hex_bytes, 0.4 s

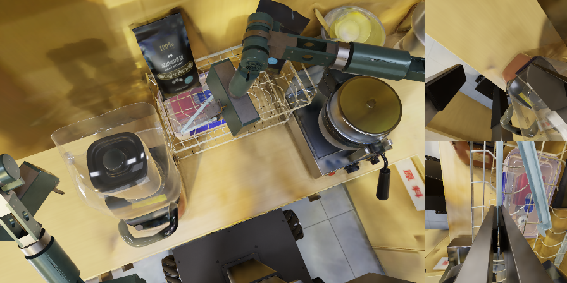R 22 747 293, -17 98 4, -43 -11 90, 1. L -396 759 63, -2 100 -1, 48 2 88, 80. Camera 1070, 0 96 29, 100 0 0

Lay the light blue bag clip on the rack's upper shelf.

8037F28867FF8057F5FFF7B17CB7F75B67119485C9
